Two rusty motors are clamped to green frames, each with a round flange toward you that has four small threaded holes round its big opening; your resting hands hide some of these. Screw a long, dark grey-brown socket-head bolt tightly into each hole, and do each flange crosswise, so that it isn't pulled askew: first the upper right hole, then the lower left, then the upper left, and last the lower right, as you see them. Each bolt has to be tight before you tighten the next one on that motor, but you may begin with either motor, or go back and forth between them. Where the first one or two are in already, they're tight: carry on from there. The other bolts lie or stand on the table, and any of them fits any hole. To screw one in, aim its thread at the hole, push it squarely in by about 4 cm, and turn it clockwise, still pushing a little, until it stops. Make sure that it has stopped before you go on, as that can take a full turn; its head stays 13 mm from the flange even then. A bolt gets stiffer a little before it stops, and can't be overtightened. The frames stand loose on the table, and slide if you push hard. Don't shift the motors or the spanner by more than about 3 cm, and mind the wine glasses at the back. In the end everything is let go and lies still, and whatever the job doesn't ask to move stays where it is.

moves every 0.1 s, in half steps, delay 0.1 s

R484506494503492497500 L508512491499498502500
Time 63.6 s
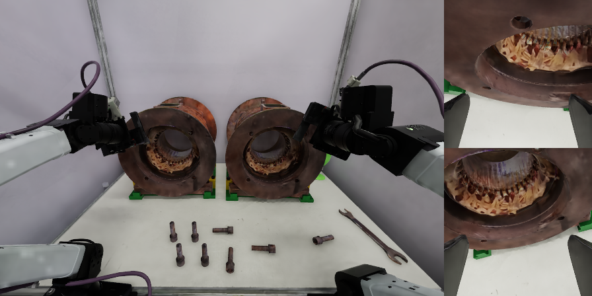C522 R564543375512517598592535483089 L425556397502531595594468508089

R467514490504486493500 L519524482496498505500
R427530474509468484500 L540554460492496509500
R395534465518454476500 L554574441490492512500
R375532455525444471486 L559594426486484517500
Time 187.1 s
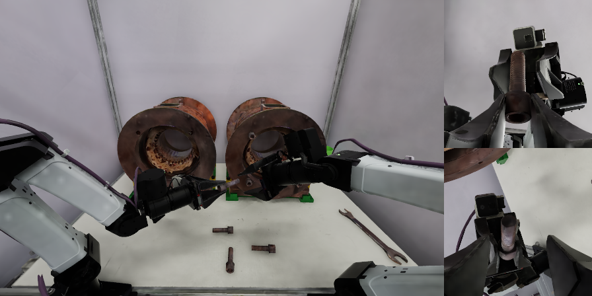C522 R515574364446555563539583461050 L500573361584497554483404522021

R492656372440424408500 L434472546492448503490
R495656369441422409500 L417460577489424504490
R506622389454436428500 L405452603485404505490
R515586415468450443500 L400440625482390506490
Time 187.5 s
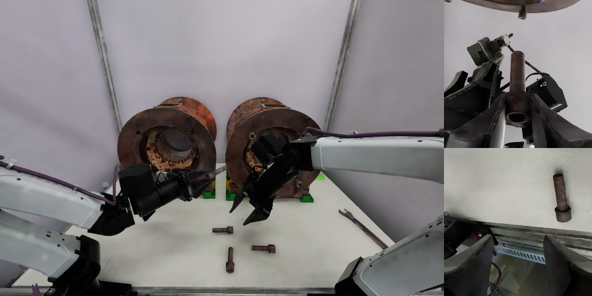C522 R510595349459588525581548465045 L490564365570493571475404515021

R525548447482472463500 L396438632482386506490
R525524468491484477500 L390442630483384504490
R523514480495494485500 L406466609485404505490
R520512486496496486500 L421486593486424507490
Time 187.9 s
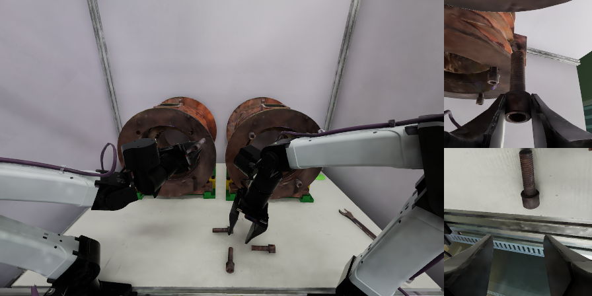C522 R509602342469595511591532475045 L478549383526495597466406504021

R519510487496498489500 L445504563489452509490
R516510488496498489500 L466510542491472508490
R515510489497498492500 L486512522493488505490
R511508491498500493500 L497512513493494505490
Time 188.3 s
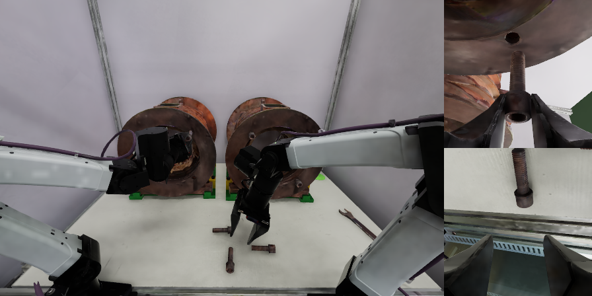C522 R511602341472595510592530476045 L470547393501498600467406499021

R505506494 L501510508495498503490
R504504495 L502508507496498505490
R501504498 L502508507496498505490
L502508507496498505490
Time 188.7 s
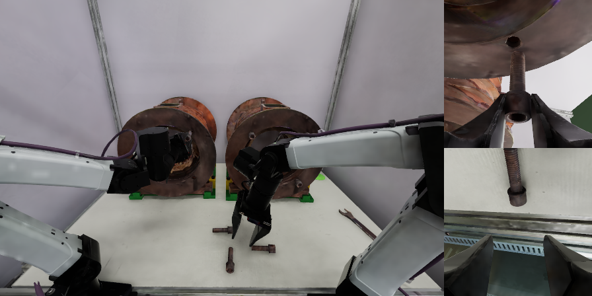C522 R512603340474596510593527477045 L469548393500499600467406499021

L502508507
L502506504
hold
hold
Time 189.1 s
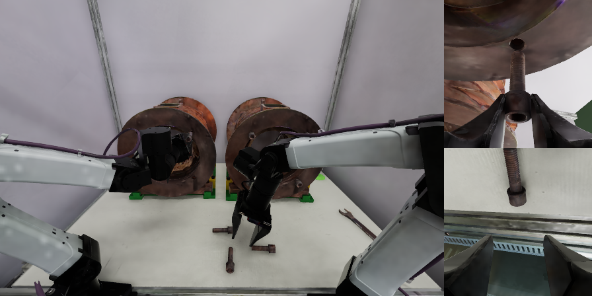C522 R512603340474596510593527477045 L470549394500500600469405500021

hold
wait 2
L500498506
L498498511
L498498517
